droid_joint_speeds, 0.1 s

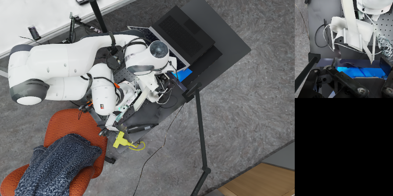R joints 150 -52 12 -167 12 116 -33, 265 -83 290, 1 2 -100, -10 100 1, 89. Camera 38 -298 1249, 12 15 -98, 78 -62 0

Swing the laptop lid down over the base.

[-0.11, 0.36, 0.21, 0.30, 0.10, 0.06, 0.06, 0.00]
